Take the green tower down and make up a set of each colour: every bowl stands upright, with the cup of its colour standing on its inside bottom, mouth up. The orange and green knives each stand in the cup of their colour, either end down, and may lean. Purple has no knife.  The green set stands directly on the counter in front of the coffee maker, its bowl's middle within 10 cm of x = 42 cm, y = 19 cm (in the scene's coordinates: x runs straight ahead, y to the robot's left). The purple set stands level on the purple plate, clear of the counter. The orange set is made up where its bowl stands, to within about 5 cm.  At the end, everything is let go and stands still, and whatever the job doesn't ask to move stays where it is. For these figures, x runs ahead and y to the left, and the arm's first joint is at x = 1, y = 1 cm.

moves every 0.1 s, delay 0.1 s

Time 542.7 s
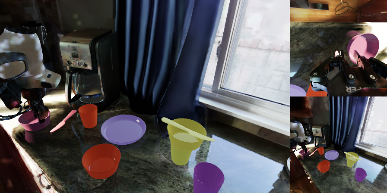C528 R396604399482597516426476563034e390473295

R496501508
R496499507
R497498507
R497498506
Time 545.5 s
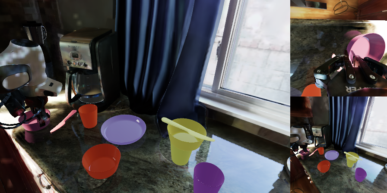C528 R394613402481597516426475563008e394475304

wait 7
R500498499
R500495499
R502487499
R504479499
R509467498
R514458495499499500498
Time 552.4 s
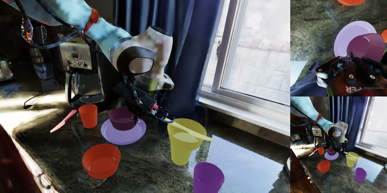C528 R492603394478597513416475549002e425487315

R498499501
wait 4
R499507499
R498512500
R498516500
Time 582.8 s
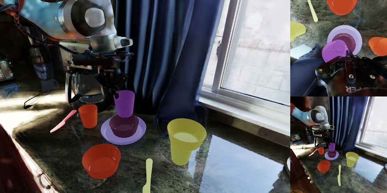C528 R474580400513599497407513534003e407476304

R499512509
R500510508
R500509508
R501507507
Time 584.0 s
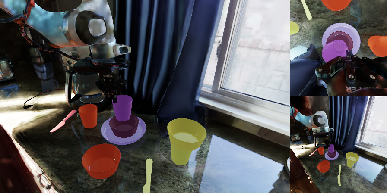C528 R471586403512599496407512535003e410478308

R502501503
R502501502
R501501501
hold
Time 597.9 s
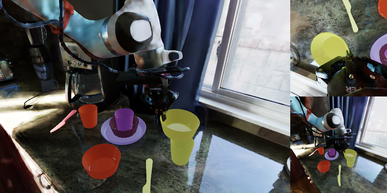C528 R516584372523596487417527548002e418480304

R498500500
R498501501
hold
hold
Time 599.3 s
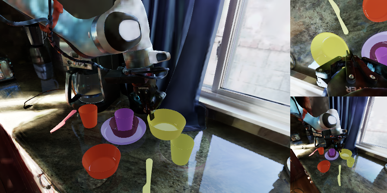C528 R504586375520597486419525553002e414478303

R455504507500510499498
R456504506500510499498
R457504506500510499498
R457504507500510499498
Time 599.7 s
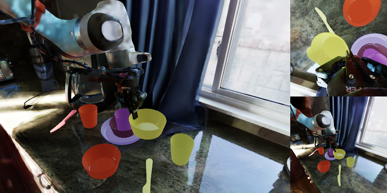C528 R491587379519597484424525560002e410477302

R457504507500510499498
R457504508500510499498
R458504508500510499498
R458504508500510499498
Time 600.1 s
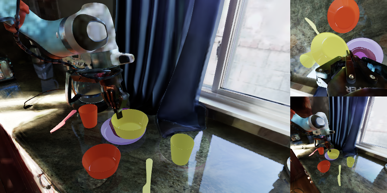C528 R477589382518597482429525566002e406476302

R458504508500510499498
R458504508500510499498
R458504508501510499498
R458504509501510499498
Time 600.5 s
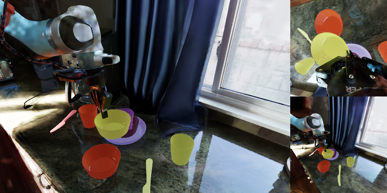C528 R463591385516597481435525572002e403475302

R458504509500510499498
R458503509500510499498
R458503509500510499498
R458504509500510499498
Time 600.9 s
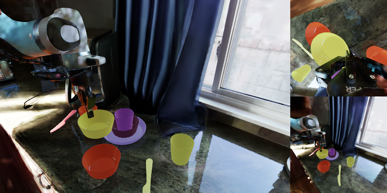C528 R450593388514597479442525577002e401475302

R460506509500509499498
R462508509500509499498
R466515509500508499498
R469521509500506499498
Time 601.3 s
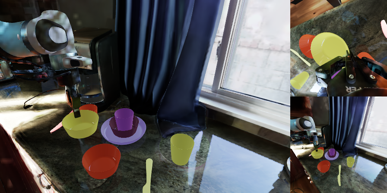C528 R437595390513597478448525582002e399475303

R475528509500504500498
R481531510501503500498
R490526510
R495521510
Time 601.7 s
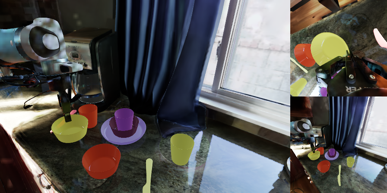C528 R428601391512596477451526583002e399476305

R498516510
R500516510
R501517509
R503518509
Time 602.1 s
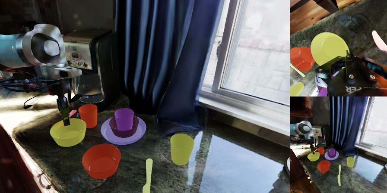C528 R426605391511597477452526584002e400477307

R504517508
R505516508
R505515508
R505514508
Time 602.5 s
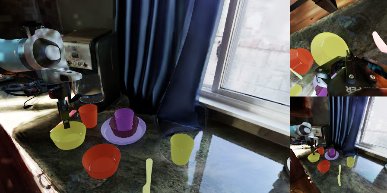C528 R426609391510597477452526584002e401477309

R505512508
R505511508
R506509508
R506507508502500497498
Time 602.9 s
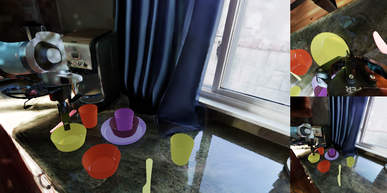C528 R426611391510597476452526584002e402478310

R506506508502500497498
R506506508
R504505506501500498524
R503504504500500499524
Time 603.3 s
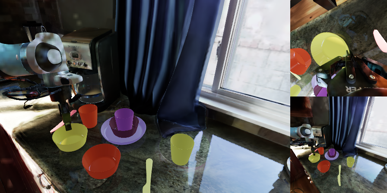C528 R427612392512597478452525584004e402478311

R502502503500500500521
R501500503500500500512
R501499503
R501498502
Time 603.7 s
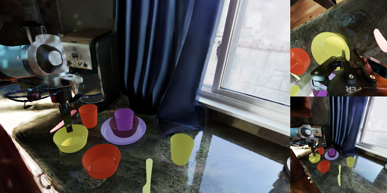C528 R427613393513597478452526584027e403479312

hold
hold
hold
hold
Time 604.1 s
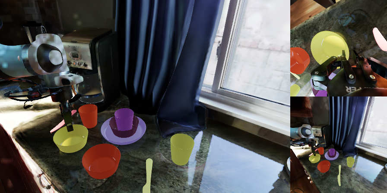C528 R427612393513597478452525584026e403479312

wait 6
R500496500
R499492502
R499483504501499501500
R498475505
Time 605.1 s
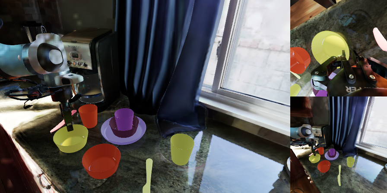C528 R427612394513597478452526584026e403479312

R500464504504498503500
R500456504506496505500
R502450502509495506500
R506448499510494507500
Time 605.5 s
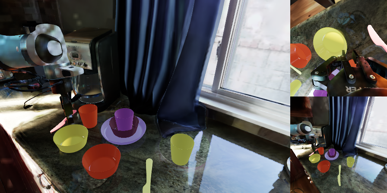C528 R428603397512597481451522584026e401477308

R511453498511494508500
R514460497511493508500
R519475498511493508508
R523488500511493508508
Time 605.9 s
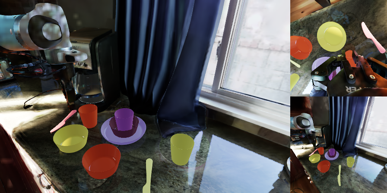C528 R431590399506599491446511583027e397474301

R526502503511493508506
R527510505511494507500
R524514506510495506500
R516512506508496504500
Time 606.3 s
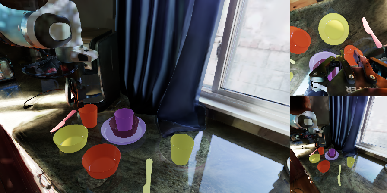C528 R439588400499600499441500581034e398474299

R513511506507497504500
R511509506506497503500
R512508506506497503500
R512507506506497503500
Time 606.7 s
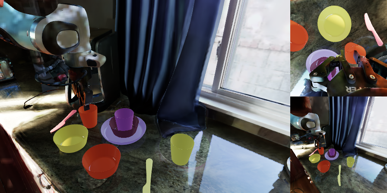C528 R443591401496600503439495579034e400475301

R512506507506498503500
R510505507505498502500
R510504507505498502500
R510504508506498502500
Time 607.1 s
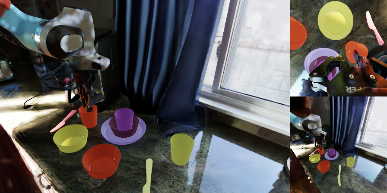C528 R445593402494600505438492578034e402475302

R511504507506499502500
R509503506505499502500
R507502505504499501500
R506501505504499501500
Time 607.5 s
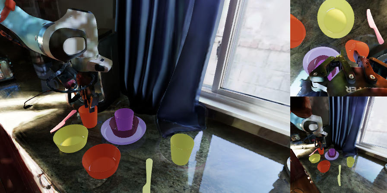C528 R446594402493599507437490577034e403475303

R505500505504499501500
R505500505504500501500
R505500504503500501500
R504500503
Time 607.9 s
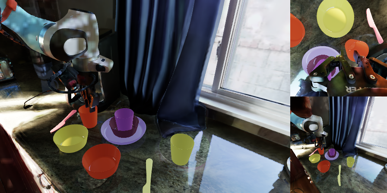C528 R447594403492599508437489577034e403476303

R502501502
R500500502
R499500502
R498500501
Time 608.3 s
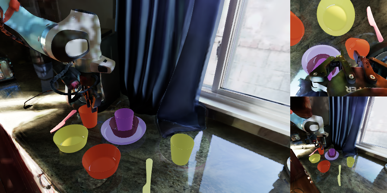C528 R448594403491599510437487577034e404476303

hold
hold
hold
hold
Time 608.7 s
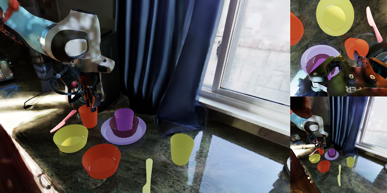C528 R448594404491599510437487576034e404476303

hold
R499509501
R497518502
R497523502
R497525502
R497521500
R497516499
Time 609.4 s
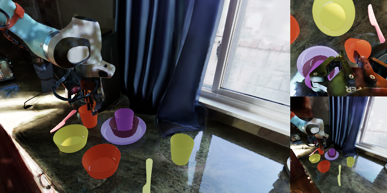C528 R447600405491599510437486576034e406477306

R498511498
R498507497
R498504496
R498502496
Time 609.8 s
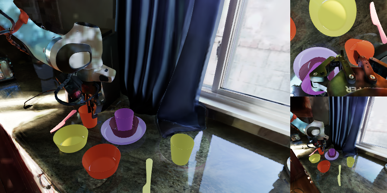C528 R447603406490599510437486576034e407478308

R498501496
R498501496
R498501496500500498466
R498501496500500498466
R498500496500500499470
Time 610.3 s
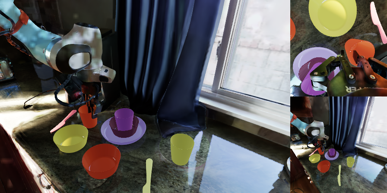C528 R447604406491599510437486576026e407478308

R499499496500500499479
R500497497500500499488
R500497497
R500497498
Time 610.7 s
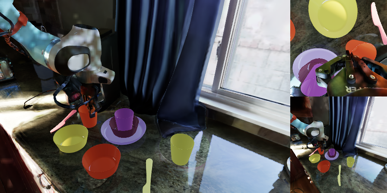C528 R447604405491599510437486576003e407478308

R501498498
R501499499
hold
hold
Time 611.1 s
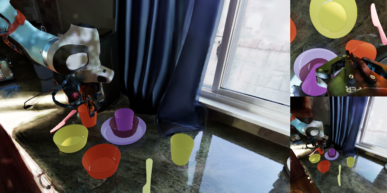C528 R446603405491599510436486576003e406477307

hold
R501498500
R501495501
R501487500
R501479498
R503469494
R504463489
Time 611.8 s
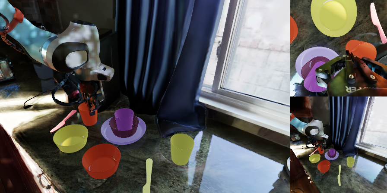C528 R447601405493599511437487576003e405477305

R506459483
R509459479498498502498
R512465473499495502498
R514472469499492502498
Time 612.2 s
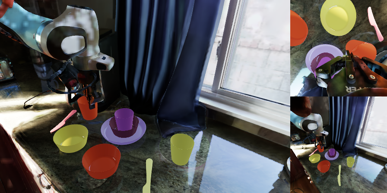C528 R450590400494599511437488577003e401474299

R517482463499488502498
R517490459499485503498
R517495456500484503498
R517496456500483503498
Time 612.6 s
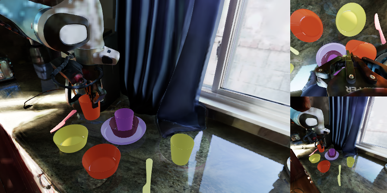C528 R456584390494599509431489571003e398473293

R516496456501483503498
R516495457501482503498
R516495457501482503498
R516495457501482503498
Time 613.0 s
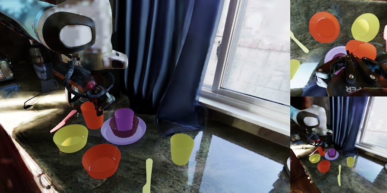C528 R463584377492599507421489560003e396472289

R516495457500482503498
R516495458500482502498
R511495469500486502498
R510497473500488501498
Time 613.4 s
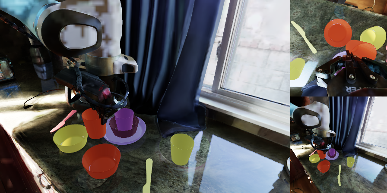C528 R469583365490599506413488549003e395472285

R509499475500488501498
R509501476500489501498
R506501481500491502498
R505502484500493502498
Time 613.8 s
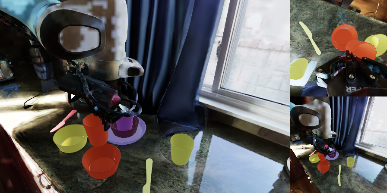C528 R472584359490599505410488541003e394472284

R504503487500493502498
R504503488500494501498
R505503488500494501498
R505503490500495501498
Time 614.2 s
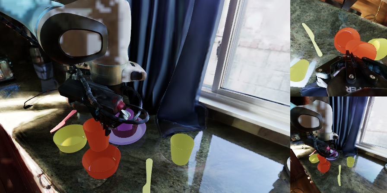C528 R473585355489599505409488539003e395472283

R505504491501495501498
R505505493501496501498
R505506494501496500498
R505504496501496500498
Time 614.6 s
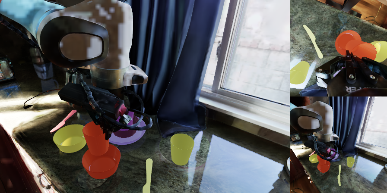C528 R474587353488599504408487537003e395472283

R505503498501496500498
R505501499501497500498
R506501500501497500498
R506500500501497500498
R506501500501497500498
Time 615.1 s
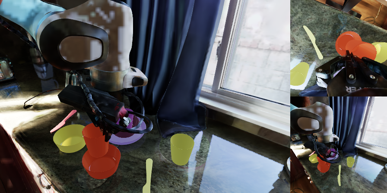C528 R474587352488599504408487537003e395472283

R505501500
R504501502
R502501503
R501501504
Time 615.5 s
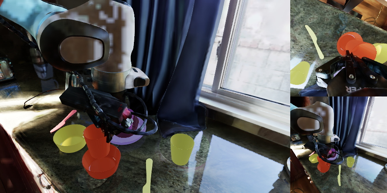C528 R475587351488599504407487535003e395472283

R500500504
R501499504
R501499503
R500499502
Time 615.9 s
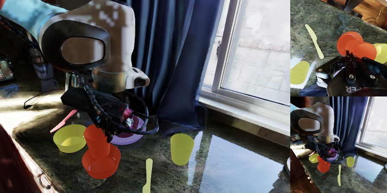C528 R475588351488599504407487534003e395472284

hold
hold
hold
hold
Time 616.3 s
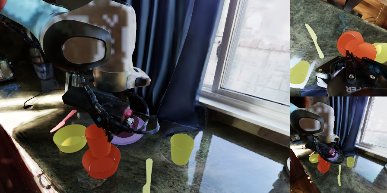C528 R475588352488599505407487534003e396472284

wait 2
R499512500
R499523500
R500524500
R500528499
R500526499
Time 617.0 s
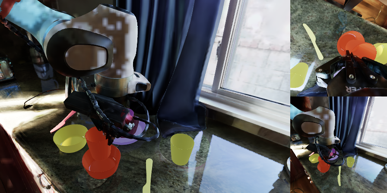C528 R475592352487599504407486535003e398472286

R500524499
R499517499
R499515499
R499513499
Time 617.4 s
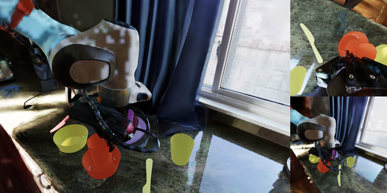C528 R476598352486599504407486535003e401473288

R498513499
R498512499
R498512499
R498512499
